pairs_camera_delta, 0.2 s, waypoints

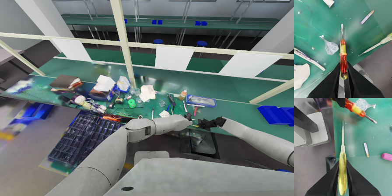R 522 287 835, -40 43 81, 23 -81 54, 19. L 366 255 856, 23 35 91, 70 58 -40, 19. Base. Camera 891, -1 -56 -83

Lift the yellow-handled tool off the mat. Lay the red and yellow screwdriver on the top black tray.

R: position x=-2 y=-17 z=-24 rotation rx=+0.0 ry=+0.3 rz=+0.1 grip=-16 | L: position x=-1 y=-10 z=-16 rotation rx=+0.0 ry=-0.4 rz=+0.1 grip=-16 | base forward=+0 left=+0 turn_left=+0.0
